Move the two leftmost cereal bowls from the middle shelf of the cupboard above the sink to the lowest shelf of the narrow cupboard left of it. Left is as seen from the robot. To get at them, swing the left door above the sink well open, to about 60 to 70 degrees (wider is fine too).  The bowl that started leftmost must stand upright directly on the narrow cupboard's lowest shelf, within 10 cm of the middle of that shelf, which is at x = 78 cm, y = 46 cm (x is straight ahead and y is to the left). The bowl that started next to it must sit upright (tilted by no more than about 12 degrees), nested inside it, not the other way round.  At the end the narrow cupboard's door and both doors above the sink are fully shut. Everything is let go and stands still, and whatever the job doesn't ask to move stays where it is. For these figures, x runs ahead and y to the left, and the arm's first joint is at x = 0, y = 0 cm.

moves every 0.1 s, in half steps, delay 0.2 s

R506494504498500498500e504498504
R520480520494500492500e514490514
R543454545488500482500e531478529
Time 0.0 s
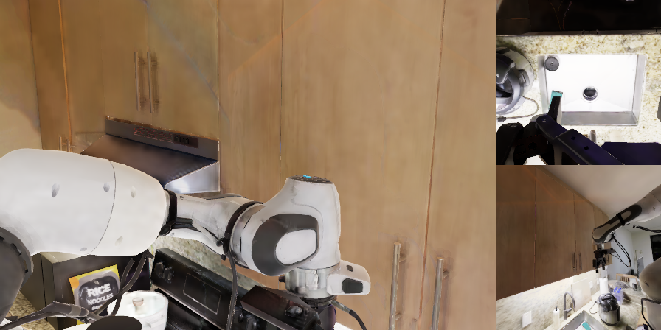C511 R528626426504600496437505578089e426542364

R570424582481500470500e551464551
R587398632477500461500e576452576
R590382688477496453500e596446600
R578376748481492446500e611444622
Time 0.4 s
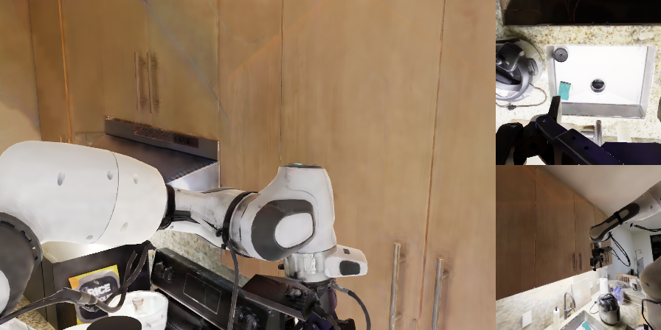C511 R532620432513599492437514577089e428540367

R554414699487494462500e592458600
R531418737497490462500e597466614
R502416782507486460500e599476626
R497430726509490468500e578484600
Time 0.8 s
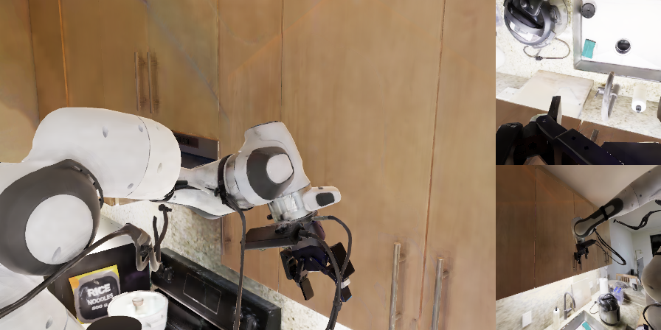C511 R540604462537592486440536572089e438534379

R452428775517486470500e583492616
R411428806529482473500e585502630
R427442742526486481500e566506605
R386442765534484487500e569514616
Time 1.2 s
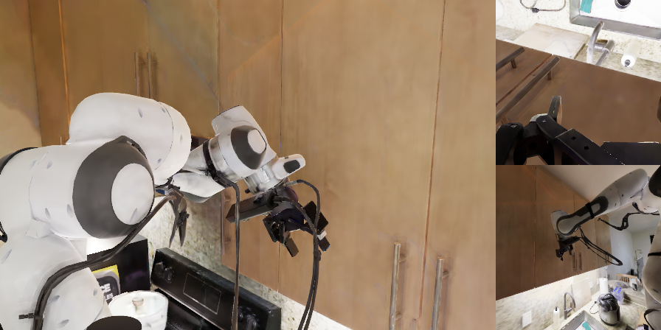C511 R535594498554584495441542569089e448531393

R356438771542482495500e567524625
R389448711534488497500e554522601
R361446713540488505500e552530607
R352442701544490511500e548538607
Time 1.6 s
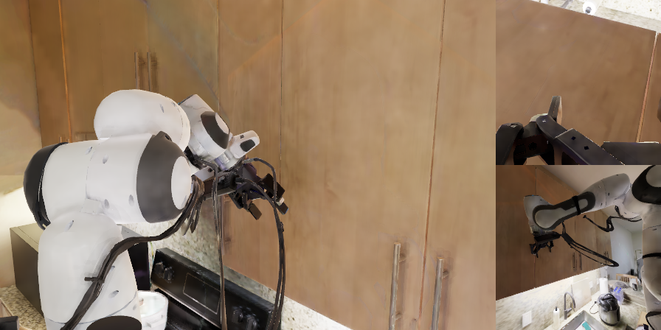C511 R515586536559579516436535568089e456533407

R338432700548490517500e546544609
R350432675547492523500e542544601
R385440639539496523500e536542587
R430456600528500519500e528534567
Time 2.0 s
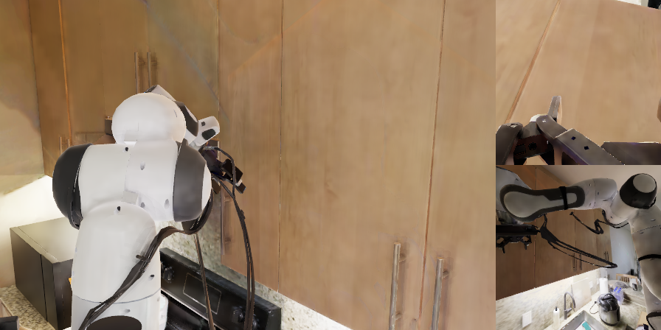C511 R489579564554576536429518569089e460536419

R469472563516502514500e521526546
R491484538510502508500
R501488524506502504500
R500488516
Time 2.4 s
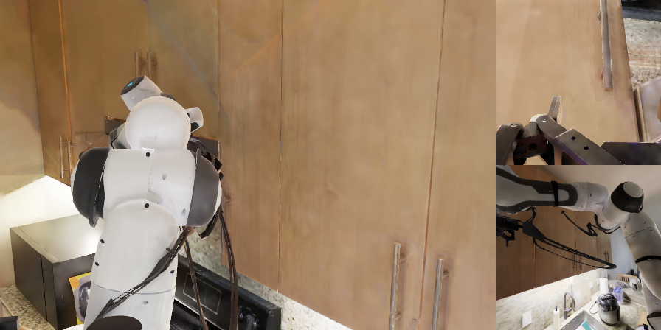C511 R477574576547575547427503569089e464540427

R498486514
R498486512
R498490510
R500496506
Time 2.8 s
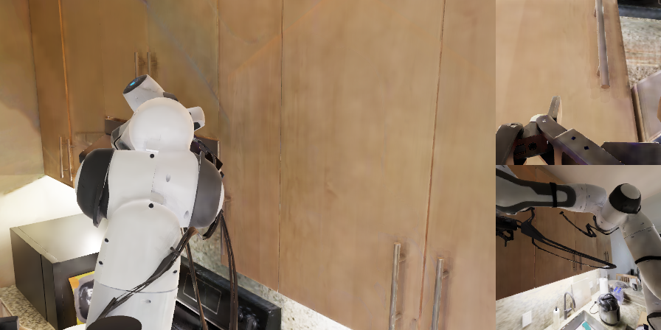C511 R477573578546575548428501569089e464541429

hold
hold
hold
R500500496
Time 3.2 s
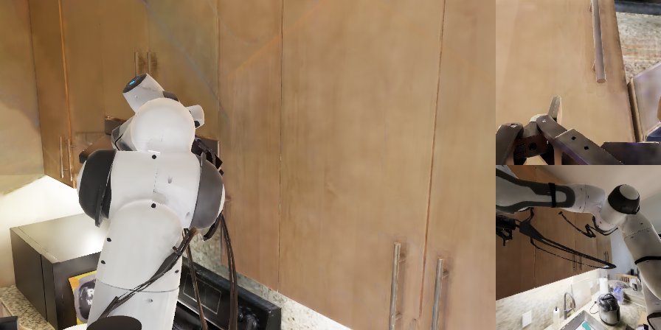C511 R477572580546574549428500569089e465541430

R500498494
R500498496
R502500496
hold
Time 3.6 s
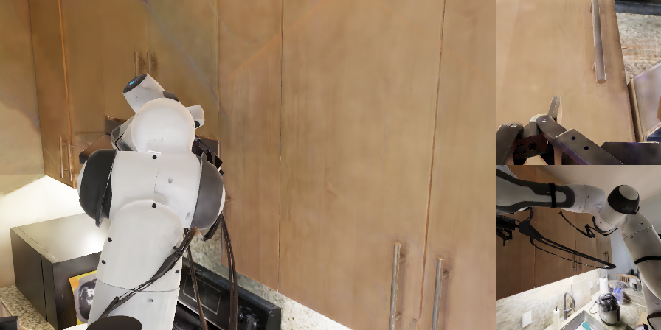C511 R477572579546574548428500569089e465542430

hold
R514524512500500500460
R527546525500500500460
R537568537500500500460
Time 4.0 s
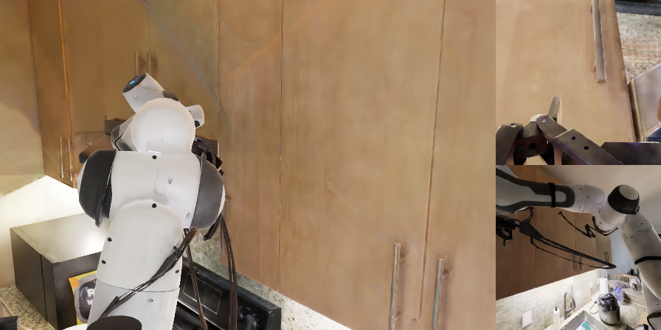C511 R477572579546575548428500569088e465542430

R541576545500498500460
R539576549502498502470
R531560543504498502480
R523544539504498502490
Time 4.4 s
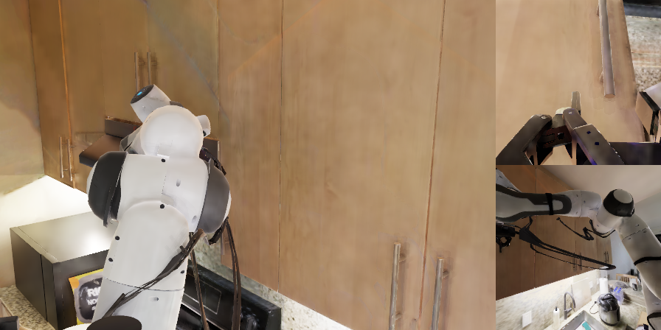C511 R482581583547575546429502570051e467544433

R513522528
R504506522506498500500
R500498516506498500500
R500494512506498500500
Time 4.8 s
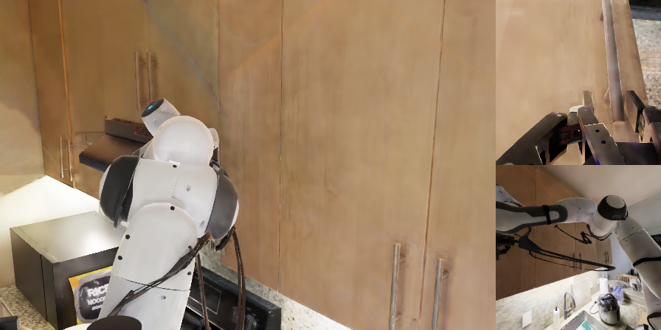C511 R486588586547576546429502570036e470547437

R500496512504498500464
R502496510504498500464
R502498508504498500467
R500500506502498500477
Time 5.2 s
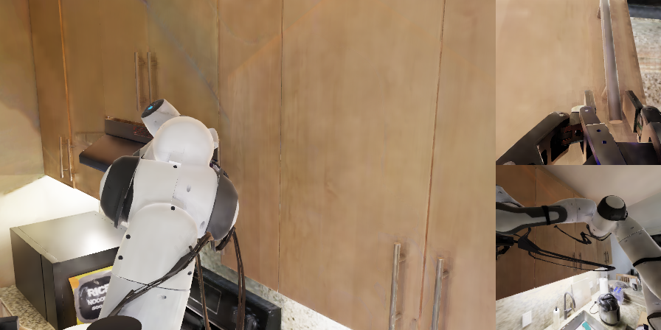C511 R485588587547575547428501570028e470547437

R506500500500500500487
R506500500500500500487
R506500500500500500487
R506500500
R506500500
R506500500
R506500500
R494500484500492500490
R483500470500486500490
R469500449500474500490
R454500425500466500490
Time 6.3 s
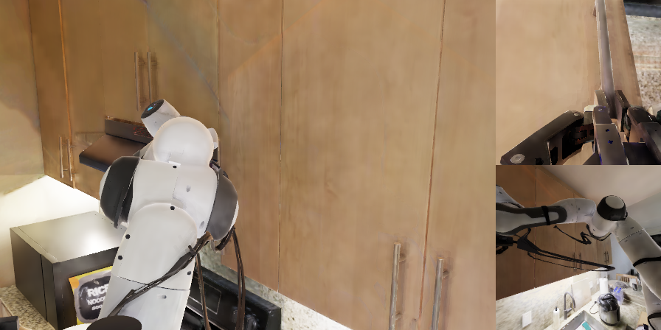C511 R485588588546575548428500569013e470547437

R442500397496460498490
R435500373494458496490
R443500379494468494490
R449500367494472492490
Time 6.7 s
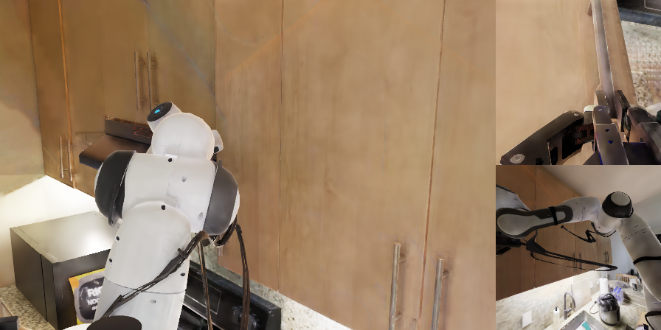C511 R482588585535574557417496556013e469542429

R457500359496472492490
R465500373496480492490
R475500367496480490490
R483500360498478490490
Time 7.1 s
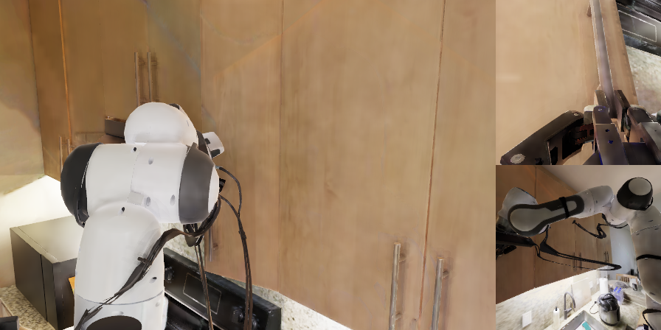C511 R475588575522575563407495538013e462535416

R489500376498482492490
R499500368498480492490
R507500362498476492490
R511500378498480492490
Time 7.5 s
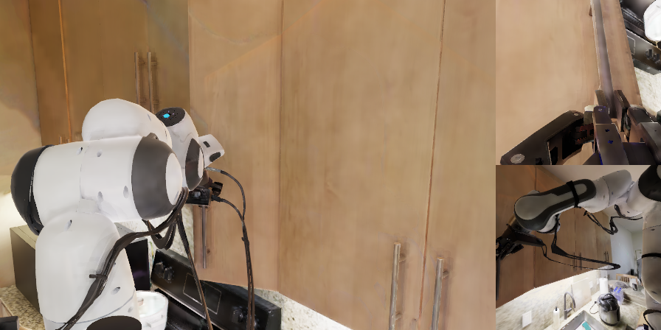C511 R472588564513574566403496524013e451532405

R521500371498478492490
R529500367498474494490
R531500381498478494490
R543500375498476496490
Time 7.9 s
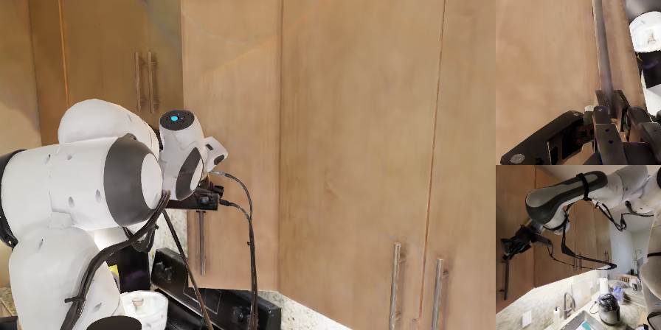C511 R471588553505574567401498510013e447531394

R553500371498472496490
R551500385498476496490
R563500383498474496490
R573500382500472496490
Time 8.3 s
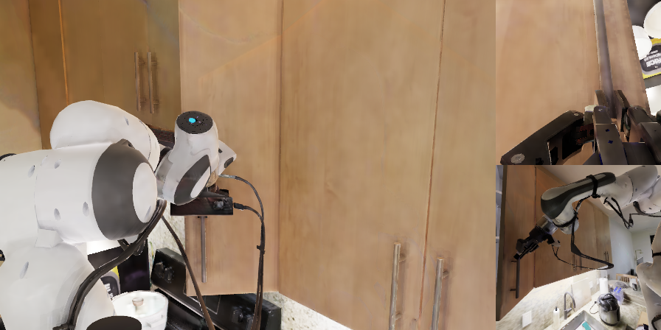C511 R473588541496574567400498495013e447532384

R570500400502476498490
R580500402502476498490
R588500404504472498490
R594500412504472498490
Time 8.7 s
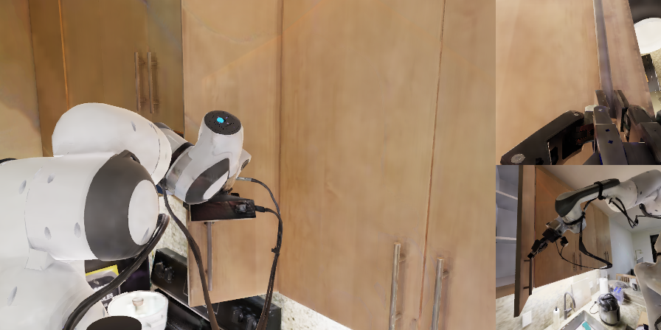C511 R478588530485575564402499480013e450532376

R596500420504472498490
R579500442504484498490
R559500465504492498490
R540500483504498496515
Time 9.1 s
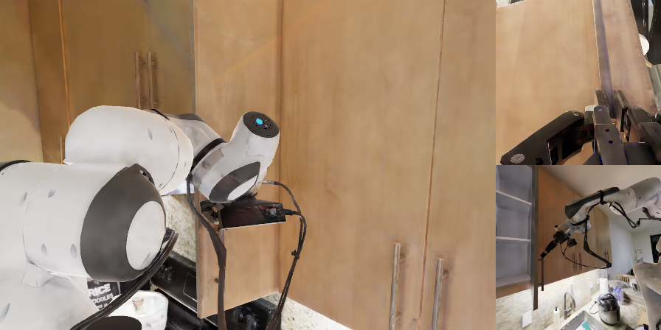C511 R486588519475575561407498464013e453533371

R528500493504500496515
R522500498504502496515
R512502498502500498506
R504504500
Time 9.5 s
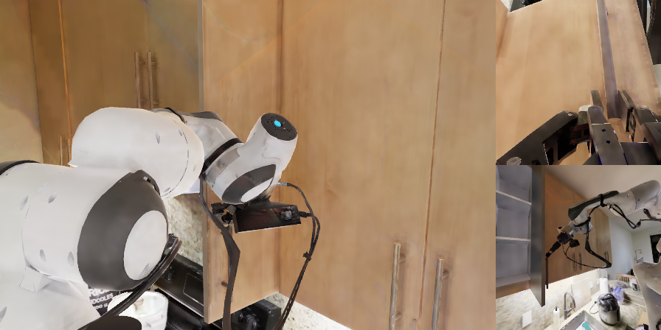C511 R492587516474574562407499463025e454534369

R502504500
R502504500
R502504500
R502504500
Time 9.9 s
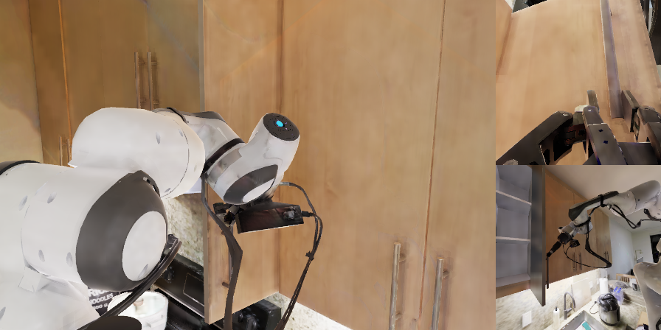C511 R493587516475574562407500462028e453534369

R500504502
R500504502
R508486486
R513466470
R519448456
R519432446
R511442454
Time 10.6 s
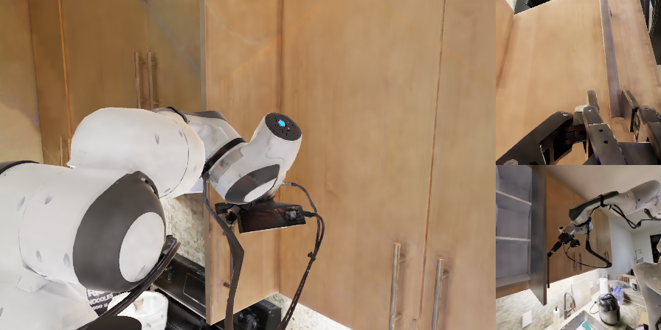C511 R494586514475574562407499463028e453534369

R503462466
R489486476
R484502484494496500500
R486506490494498500500
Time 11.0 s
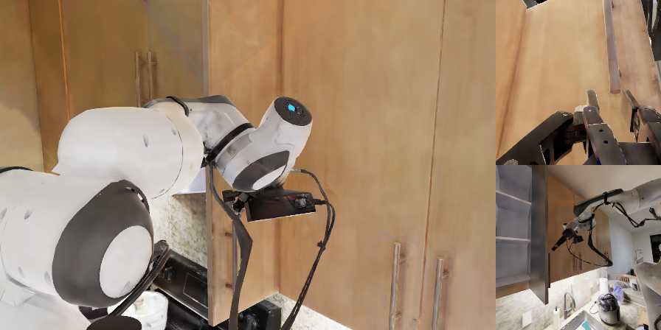C511 R498578510476573564407501463028e451535365

R490502494
R492500498
R492498500
R494496500
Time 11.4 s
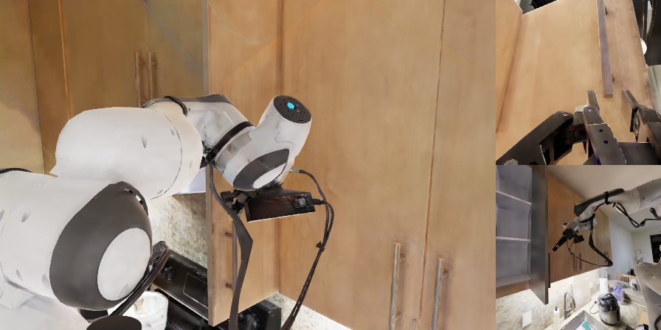C511 R497579508475574562408500462028e451535365

R496498502
hold
hold
hold
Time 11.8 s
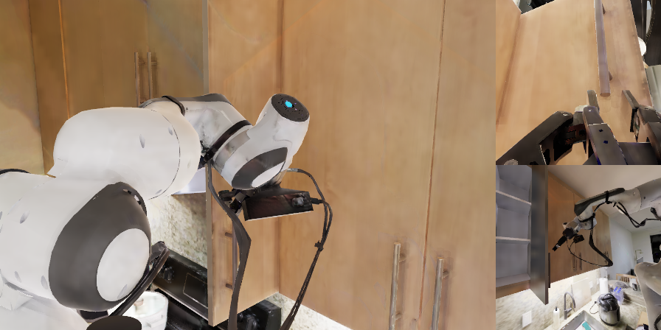C511 R496578508475575562407500462028e451535364

R504500500e502500500
R514500496498506500500e504500498
R530500489494514502500e508500496
R552498481490522502500e514502494
R573494474490530502500e522502490
R589492470488538502500e528504487
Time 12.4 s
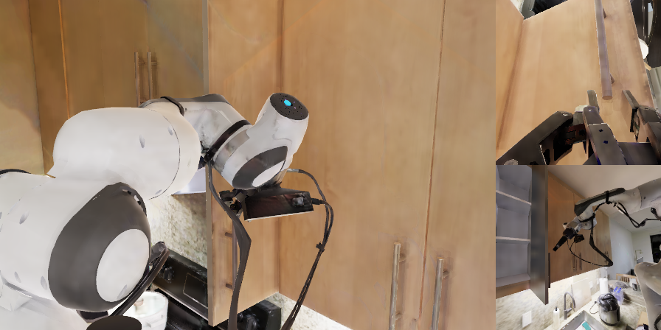C511 R498579507477576561406499466028e451535364

R603490466488544502500e532504485
R613490461488550502500e534504485
R625488459490556502500e538506485
R633488455490562502500e540506485
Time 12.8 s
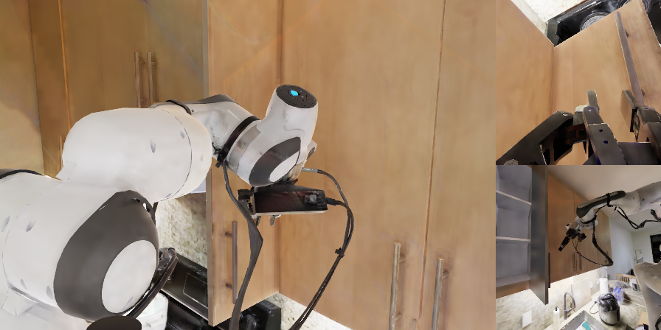C511 R511579501489581557401497485028e454536362

R637488453494564500500e542506487
R639488451496566500500e542508487
R637490449498566500500e542508487
R633490449500564498500e542508489
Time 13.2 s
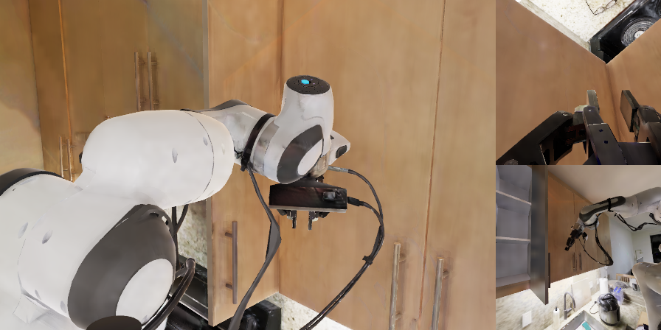C511 R532578492508585552402498518028e458537360

R627490449504562498500e540508489
R619490453506556496500e538508491
R607490458508552496500e536508491
R593492464508544496500e532508493
